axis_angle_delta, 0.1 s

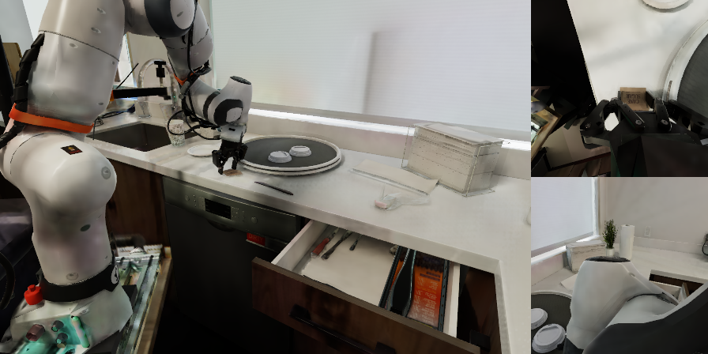R 267 572 11, -17 25 -95, 82 58 0, 58. Camera 287 -493 432, 11 91 -39, 99 -12 0

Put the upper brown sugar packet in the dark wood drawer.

position: 0.9 -1.3 4.8; rotation: -0.87 -0.13 -0.48 0.1; gripper: 1.8
